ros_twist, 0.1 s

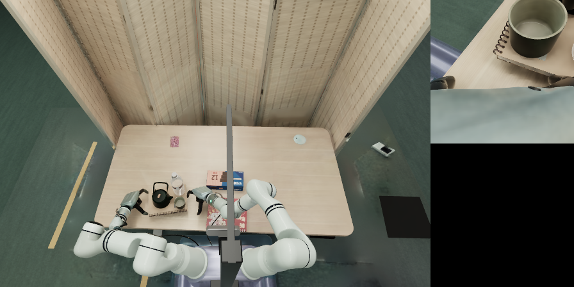R 318 153 62, -42 57 -71, 85 52 -10, 104, tips -17 62 144, -22 154 144, -29 68 88, -42 76 74, -56 79 64. L 326 404 55, 8 -58 -81, 99 16 -2, 105, tips -12 63 143, -2 158 145, 13 72 90, 29 80 81, 45 84 69. Camera -154 9 1348, 56 2 -83, 2 -100 -2

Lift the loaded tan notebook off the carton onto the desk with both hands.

right_twist: {linear: {x: -0.011, y: 0.007, z: -0.095}, angular: {x: -0.01, y: 0.03, z: -0.02}}
right_gripper: {position: 0.104}
right_thumb: {thumb_x: 0.000, thumb_y: 0.000, thumb_z: 0.000}
right_index: {index_x: 0.000, index_y: 0.000, index_z: 0.000}
right_middle: {middle_x: 0.000, middle_y: 0.000, middle_z: 0.000}
right_ring: {ring_x: 0.000, ring_y: 0.000, ring_z: 0.000}
right_little: {little_x: 0.000, little_y: 0.000, little_z: 0.000}
left_twist: {linear: {x: -0.012, y: 0.006, z: -0.100}, angular: {x: 0.02, y: 0.03, z: 0.00}}
left_gripper: {position: 0.105}
left_thumb: {thumb_x: 0.000, thumb_y: 0.000, thumb_z: 0.000}
left_index: {index_x: 0.000, index_y: 0.000, index_z: 0.000}
left_middle: {middle_x: 0.000, middle_y: 0.000, middle_z: 0.000}
left_ring: {ring_x: 0.000, ring_y: 0.000, ring_z: 0.000}
left_little: {little_x: 0.000, little_y: 0.000, little_z: 0.000}
